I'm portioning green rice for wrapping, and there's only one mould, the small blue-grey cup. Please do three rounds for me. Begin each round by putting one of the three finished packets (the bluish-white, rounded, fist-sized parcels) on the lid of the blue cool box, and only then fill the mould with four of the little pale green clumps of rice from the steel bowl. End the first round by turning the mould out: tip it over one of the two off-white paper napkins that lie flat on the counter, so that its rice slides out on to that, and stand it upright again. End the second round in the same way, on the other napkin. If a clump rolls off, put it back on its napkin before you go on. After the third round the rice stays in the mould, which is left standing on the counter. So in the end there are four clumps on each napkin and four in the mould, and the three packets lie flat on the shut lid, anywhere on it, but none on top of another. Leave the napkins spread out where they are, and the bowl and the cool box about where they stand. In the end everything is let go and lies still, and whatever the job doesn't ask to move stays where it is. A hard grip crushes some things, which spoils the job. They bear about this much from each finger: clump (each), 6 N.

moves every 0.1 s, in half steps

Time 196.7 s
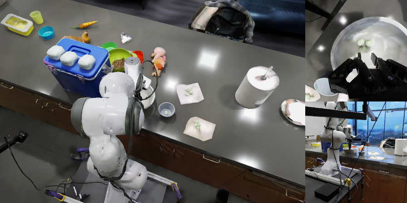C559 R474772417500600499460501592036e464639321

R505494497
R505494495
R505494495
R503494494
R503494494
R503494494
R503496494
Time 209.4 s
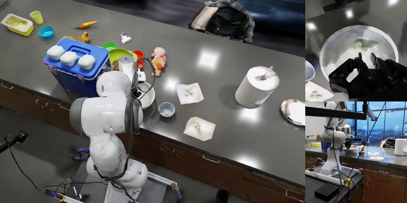C559 R467771420500600500419500559033e463639322

hold
R498504500500490500500
R498510500500480500500
R496524499500460500500
R494538499500446500500
R494538501500448502500
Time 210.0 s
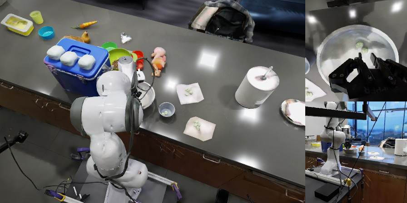C559 R466774419501600498410501544033e464640323

R495534503502458502500
R496536510504472503500
R498538514506484501500
R500538514506490501500
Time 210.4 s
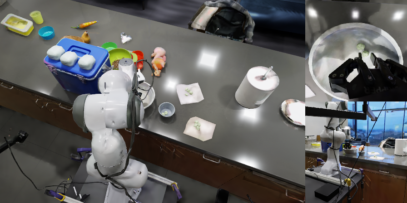C559 R466778419501600497405501533033e464641326

R498536512506492501500
R498530510506494501500
R499524508506494501500
R499516508506496501500
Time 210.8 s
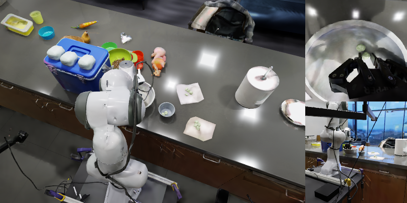C559 R466782419501600497405502531033e465642329

R501512508506496501500
R501508508508496501500
R501506508508496501500
R501506506506496501500
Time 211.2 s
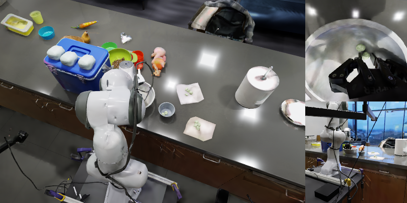C559 R466782419501600497405501531033e465642330

R501506504506496501500
R502506502
R500506498
R501504496
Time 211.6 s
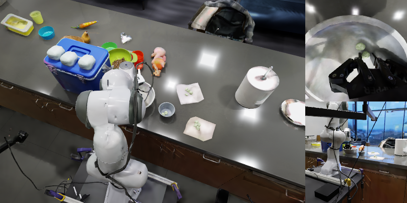C559 R466783420500600499405500530033e465642330

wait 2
R501500496
R501500496
R501500496
R499500496
R499498496
R499498496
R499498496500500500490
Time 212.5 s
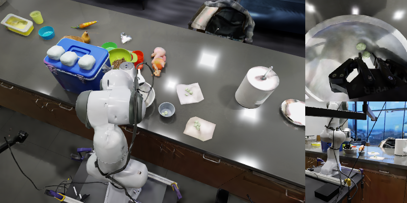C559 R466783420500600500404500529033e465642330

R499498496500500500490
R498498498500500500492
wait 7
R498488500
R498480500
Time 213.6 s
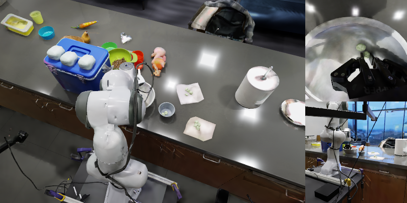C559 R466783420500600500404500529023e465642330

R500448502
R500420502
R507378497
R513346496
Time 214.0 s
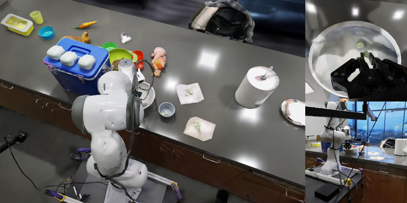C559 R466774419501600501404500529023e464640323

R547358484
R580380473
R623428456
R651468446
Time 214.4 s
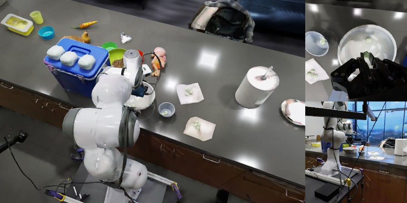C559 R479757415502600501404501529023e462636310

R665494436
R665504434
R660506437
R657504443
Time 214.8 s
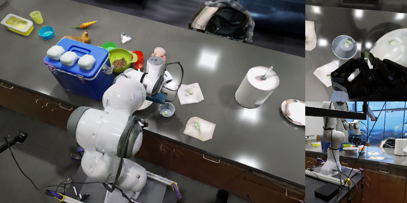C559 R505758405500600500405500530023e465636307

R627524456
R602546470
R562556490
R536560506
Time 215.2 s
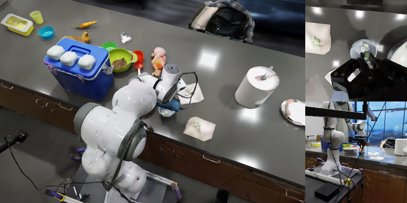C559 R519762398499600500405499530023e468636308

R518542513
R513524516
R513510516
R513502516
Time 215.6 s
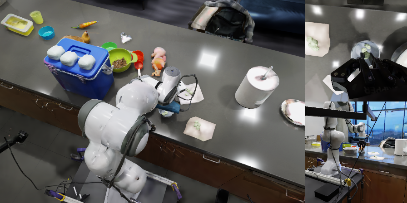C559 R519767397499600500405499530023e470637311

R513500516
R512500516
R512502514
R510502512
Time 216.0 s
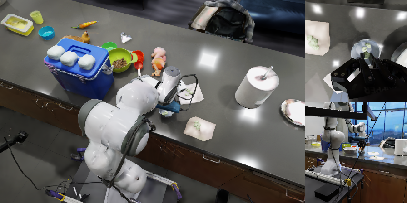C559 R520767398500600501405500530023e470637312

R509502510
R507502505
R506502503
hold
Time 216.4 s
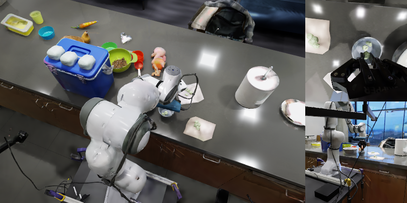C559 R521767400500600500404500529023e471637313

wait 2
R498498498
R498498498
R498498498
R498498498
R498498498
R498498498
R498508498
R498518498
R498538498
R498556498
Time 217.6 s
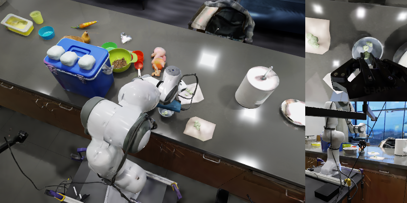C559 R521768400500600500404500529023e471638314

R498558498
R496554497
R496536497500502502512
R496520497502502500512
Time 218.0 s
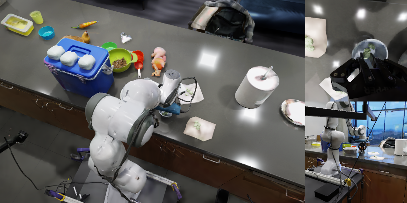C559 R521776399500600499404501529029e473639318

R498510500502502500510
R498504500
R496504499
R496504499
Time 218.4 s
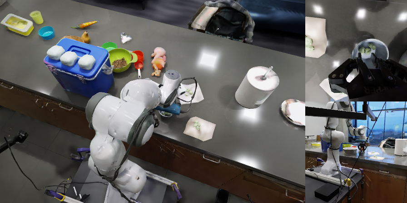C559 R522776399501600499404501529035e473639319

R496504499
R496504497
R496504499
R496502499
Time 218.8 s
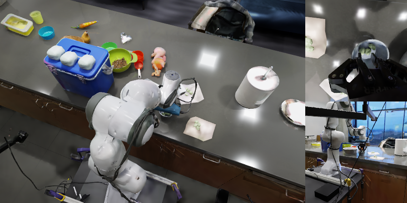C559 R522776399501600499404501529035e473639319

R496482501
R498464502
R489420502
R481382503
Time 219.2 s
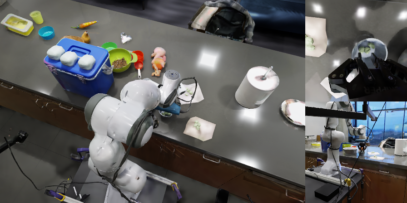C559 R521773400501600501405501530035e472638316

R448380510500508502500
R418394515498516502500
R370430523498524502500
R335460529496530501500
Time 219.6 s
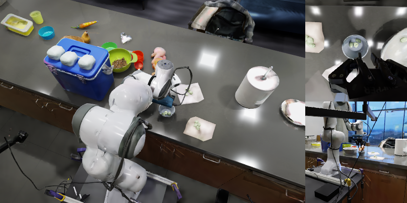C559 R509759405501600502407500538035e466636308

R314480532496534501500
R309488529494536501500
R332498523496538501500
R357504519496538501500
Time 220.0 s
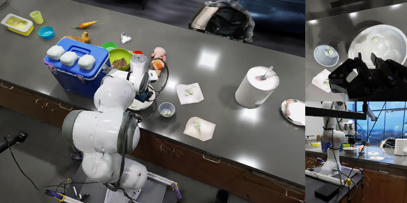C559 R480759412501600502415500553035e462636308

R399536510496526501500
R430568509496516501500
R462578508498508502500
R483576505496506501500
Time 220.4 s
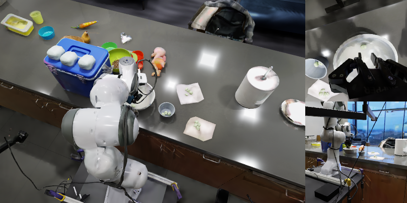C559 R469766412500600501420499560035e461637311

R495550505
R501524506
R503506507
R503496507
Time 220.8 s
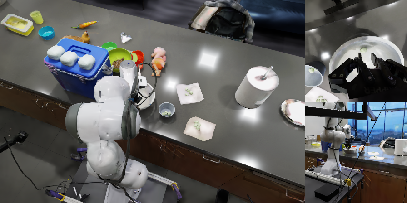C559 R468772412499600500421499561035e462638316

R503494507
R503494507
R503494507
R503496505
R504498503
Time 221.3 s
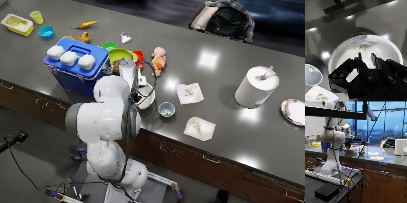C559 R468771413500600500421500561035e462638316

R504500499
R502500498
R503502496
hold
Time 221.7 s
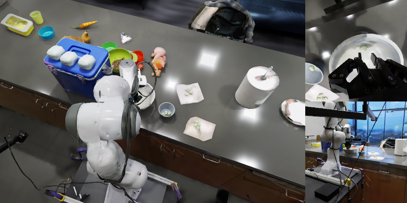C559 R469771413500600500421500561035e462638316

hold
hold
hold
hold
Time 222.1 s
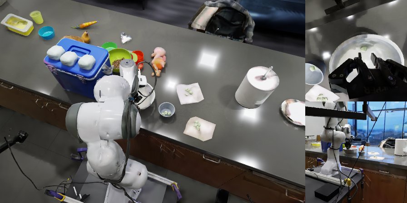C559 R469771413500600499421500561035e462638317

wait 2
R498510498
R497522495
R496534497
R496544499
R497548504
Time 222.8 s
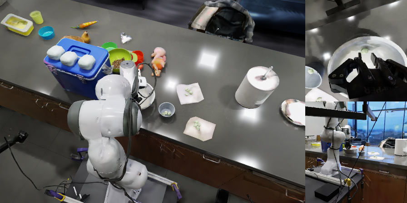C559 R468774412500600497421502561035e463638319

R499548506
R499542504506500499500
R500536502506500499500
R500528500506500499500
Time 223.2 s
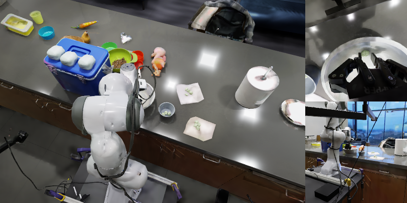C559 R468781413500600497420502560035e464640324

R500520498506502499500
R500514498506502499500
R502510498506502499500
R502508498508500499500
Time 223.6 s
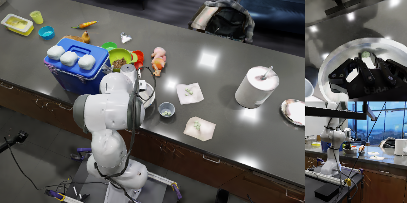C559 R468782413500600497420502560035e465640325

R502506498508500499500
R503506496506500499500
R503504496
R503504496506500501490
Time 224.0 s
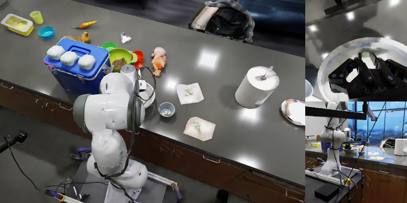C559 R468783413500600498420501560035e465640325

R503504496506500501490
R501502496504500501492
R501498496
R499498496
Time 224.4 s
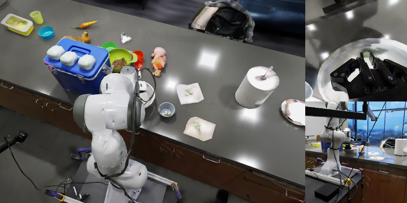C559 R468783413500600500421500561025e465640325

R499496496
R499496496
R499496496
R499496496
R498498498
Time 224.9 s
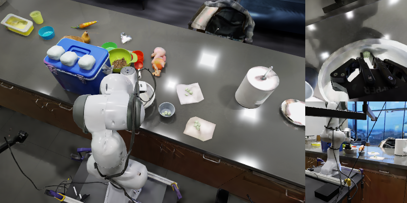C559 R468783412500600500420500561025e465640325

R498486498
R498476500
R498440500
R498408500
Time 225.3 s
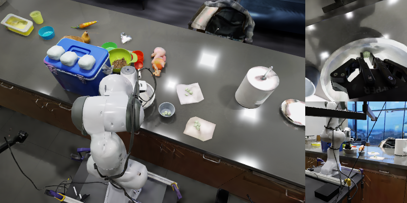C559 R468780412500600501420499561025e464639321

R509370495
R521342493
R566364481
R607398467
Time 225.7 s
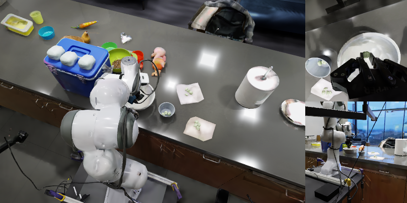C559 R474761411500600502420499560025e461636308

R650448454
R673484446
R682506441
R682512441
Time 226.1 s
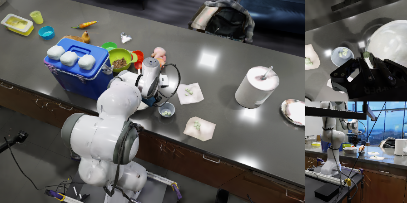C559 R499757403499600502421498561025e462636302

R652532452
R625554466494498497500
R581564487495498495500
R548568504495498495500
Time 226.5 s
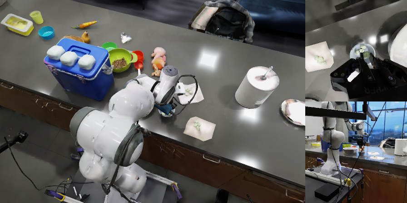C559 R516762395498600502421497562025e466636305

R527550510495496495500
R518532513495496495500
R518514513497498495500
R518506513499498494500
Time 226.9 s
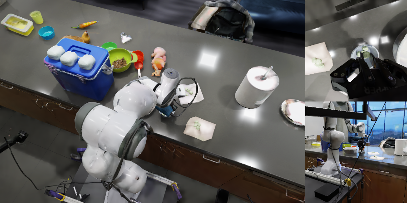C559 R517767395498600501421498562025e468637308

R518502515499498494500
R516504513499498496500
R514504511
R513504510
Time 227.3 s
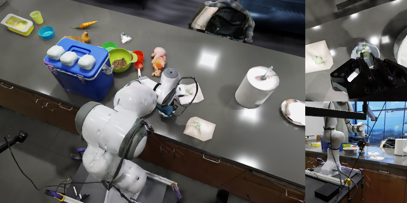C559 R518767396499600501420499560025e468637309

R509504510
R505502505
hold
hold
